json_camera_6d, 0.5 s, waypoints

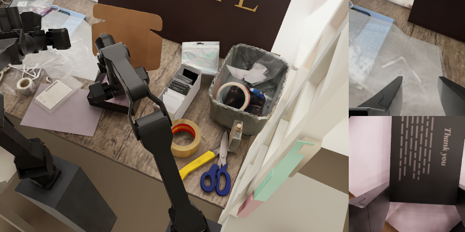R -180 -76 1031, -9 35 93, 90 -37 22, 52. L -389 -261 993, 26 -39 88, 96 3 -28, 30. Camera 882, 0 -51 -86
{"right": {"position": [-0.180, -0.076, 1.031], "rotation": [-0.422, -0.863, 0.278, 0.902, -0.369, 0.224], "gripper": 0.052}, "left": {"position": [-0.389, -0.261, 0.993], "rotation": [-0.087, -0.919, -0.385, 0.960, 0.025, -0.277], "gripper": 0.030}}

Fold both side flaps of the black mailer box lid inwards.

{"right": {"position": [-0.177, -0.083, 1.011], "rotation": [-0.418, -0.875, 0.242, 0.902, -0.368, 0.227], "gripper": 0.066}, "left": {"position": [-0.389, -0.261, 0.993], "rotation": [-0.087, -0.918, -0.387, 0.960, 0.026, -0.277], "gripper": 0.000}}
